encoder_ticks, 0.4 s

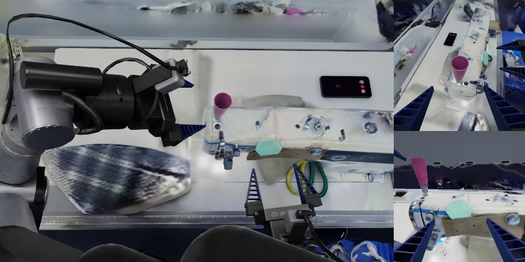R joints 31 -27 27 -138 2 4 -83, 317 -84 242, 89 45 -5, 46 -89 1, 90. L joints -20 39 16 -139 76 88 98, 360 118 342, 48 -69 -54, -82 -57 0, 88. Camera 134 54 927, 29 7 -95, 34 -94 3
2404,1738,2359,482,2076,2095,1106,90,1819,2492,2230,463,2911,3053,3168,88

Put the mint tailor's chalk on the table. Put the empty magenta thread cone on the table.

2387,1773,2369,500,2090,2111,1094,89,1819,2480,2198,469,2881,3040,3173,85
